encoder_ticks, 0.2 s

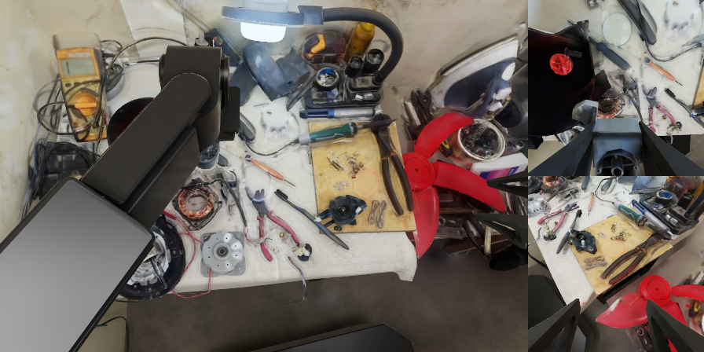R joints -47 80 42 -122 -88 8 48, 489 -260 159, 53 56 -64, 73 -69 0, 65. L joints 112 -25 -112 72 115 30 -80, 676 168 190, 7 -1 -100, -21 -98 -1, 42. Torso joints 200. Base. Camera 396 176 716, 34 -14 -93, -22 -97 7
1509,2955,2530,664,1045,2136,2599,65,3322,1759,771,2872,3360,2387,1139,42,200,0,0,2048

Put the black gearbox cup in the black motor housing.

1509,2955,2530,664,1045,2136,2599,66,3324,1756,767,2845,3360,2375,1138,26,200,0,0,2048
